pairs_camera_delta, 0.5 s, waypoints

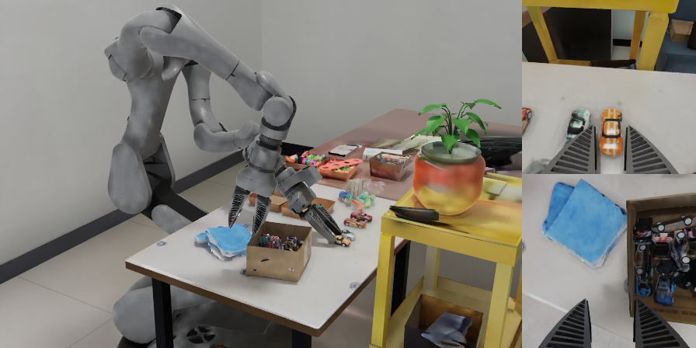R -47 141 1636, -28 90 35, 92 36 -18, 58. L 215 178 1823, 66 75 -9, -46 30 -84, 37. Camera 818, 0 -94 -34

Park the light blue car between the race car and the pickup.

R: position x=+1 y=-1 z=+0 rotation rx=+0.1 ry=+0.1 rz=+0.0 grip=+1 | L: position x=-17 y=-43 z=+3 rotation rx=-0.2 ry=+0.3 rz=+0.2 grip=+1
